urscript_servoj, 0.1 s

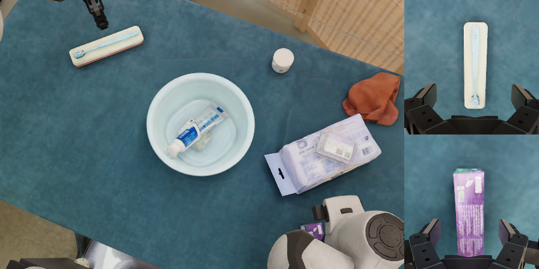R joints -3 -6 -9 -163 -5 154 -81, 346 -318 87, -4 -1 -100, 48 -88 -1, 66. L joints 13 27 -4 -99 3 126 7, 657 361 173, 0 1 -100, -70 -71 -1, 85. Camera 234 -77 1030, 26 11 -96, 38 -93 0
servoj([-0.0509, -0.1104, -0.1547, -2.8428, -0.0789, 2.6884, -1.4175]) # right
rq_move(57) # right
servoj([0.2274, 0.4781, -0.0783, -1.7204, 0.0526, 2.2003, 0.1293]) # left
rq_move(1) # left

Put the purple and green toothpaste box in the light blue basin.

servoj([-0.0597, -0.1517, -0.1813, -2.9005, -0.0737, 2.7489, -1.4900]) # right
rq_move(0) # left
